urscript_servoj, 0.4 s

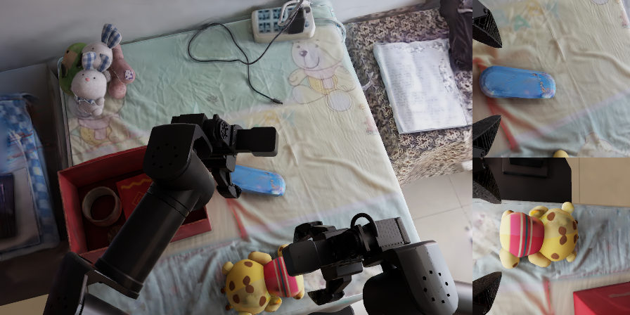R joints -17 -38 54 -138 48 70 89, 274 -73 106, 1 34 -94, 100 0 0, 92. L joints -54 15 -59 -70 -23 24 -79, 511 -13 88, -5 -34 -94, -94 33 -7, 92. Camera 210 76 1014, 34 -8 -94, -24 -97 0
servoj([-0.2977, -0.6624, 0.9402, -2.4098, 0.8299, 1.2275, 1.5503]) # right
rq_move(0) # right
servoj([-0.9366, 0.2568, -1.0350, -1.2256, -0.3954, 0.4168, -1.3708]) # left
rq_move(0) # left

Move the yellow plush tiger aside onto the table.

servoj([-0.3409, -0.6765, 0.9826, -2.4135, 0.7700, 1.2455, 1.5057]) # right
servoj([-0.9722, 0.2374, -1.0779, -1.1712, -0.3676, 0.3956, -1.3507]) # left
